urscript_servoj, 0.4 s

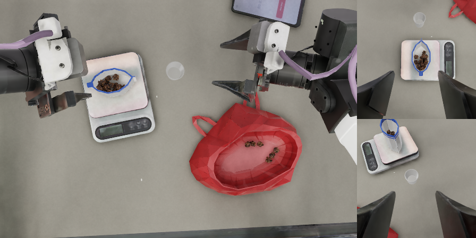R joints 5 108 76 -20 -64 -50, 418 -128 141, 19 92 -35, 98 -20 0, 68. L joints -13 102 87 -45 46 51, 387 116 185, 19 -78 -59, -97 -23 0, 73. Camera 302 0 706, 2 -9 -100, 2 -100 9
servoj([0.0863, 1.8817, 1.3194, -0.3420, -1.1122, -0.8785]) # right
rq_move(65) # right
servoj([-0.2191, 1.7747, 1.5265, -0.7786, 0.8043, 0.8929]) # left
rq_move(52) # left

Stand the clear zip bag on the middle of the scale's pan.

rq_move(63) # right
servoj([-0.2191, 1.7444, 1.5132, -0.7906, 0.8283, 0.8943]) # left
rq_move(51) # left
